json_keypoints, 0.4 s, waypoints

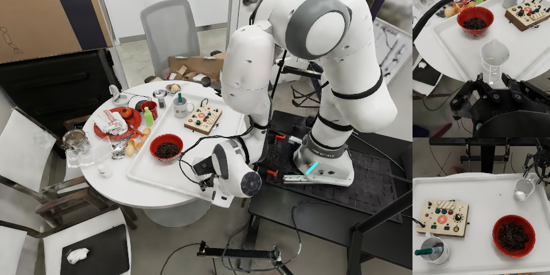R 379 177 68, 51 -35 -79, -57 -82 0, 57. Camera 217 620 879, 23 -61 -75, -93 -36 0
{"arm": {"points": [317.9, 218.8, 162.7, 400.8, 208.4, 68.4, 357.0, 145.2, 68.2]}}

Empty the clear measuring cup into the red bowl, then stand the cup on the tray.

{"arm": {"points": [303.1, 225.8, 199.3, 390.3, 222.1, 104.6, 337.1, 145.1, 104.7]}}
